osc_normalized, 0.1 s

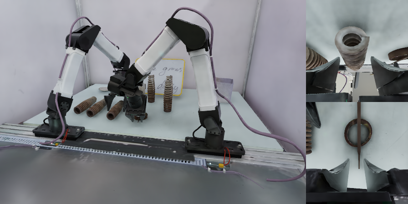R 154 13 27, 67 6 -74, 8 -100 0, 34. L 239 145 27, -26 0 -96, 1 -100 0, 74. Camera -598 -197 403, 92 17 -36, 18 -98 0

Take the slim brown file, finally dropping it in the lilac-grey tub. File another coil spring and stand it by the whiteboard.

[0.001, 0.006, -0.001, 0.000, 0.000, 0.000, 0.21, 0.000, 0.000, 0.000, 0.000, 0.000, 0.000, -0.73]
